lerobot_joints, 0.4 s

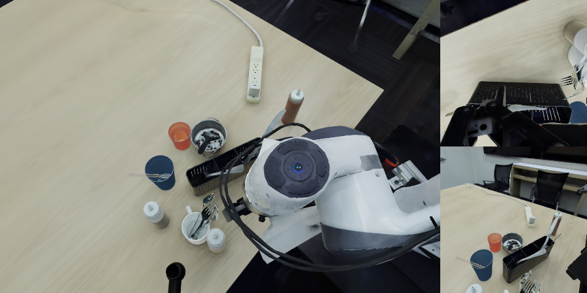R joints 17 -7 37 -136 -7 133 73, 314 378 256, 13 -8 -99, 28 96 -4, 88. Camera 237 549 894, 33 -30 -90, -69 -73 -1
{"j1.pos": 16.5, "j2.pos": -6.6, "j3.pos": 36.8, "j4.pos": -136.4, "j5.pos": -6.8, "j6.pos": 132.5, "j7.pos": 72.7, "grip.pos": 100}

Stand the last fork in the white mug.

{"done": true}
